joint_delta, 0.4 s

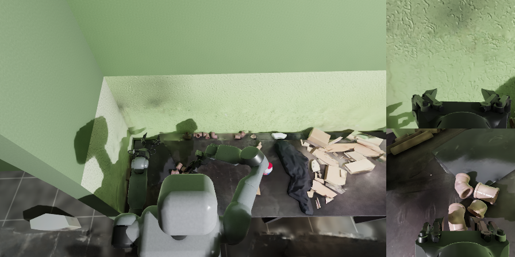R joints 22 60 -103 75 71 -6 -42, 422 -18 36, -21 58 -79, 96 -1 -27, 51. L joints 54 -80 -30 -97 -5 30 8, 653 219 219, 95 -13 -28, -14 -99 -1, 89. Camera -87 -47 1479, 53 -1 -85, -2 -100 1

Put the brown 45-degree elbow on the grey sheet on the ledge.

R484514503489504500512473
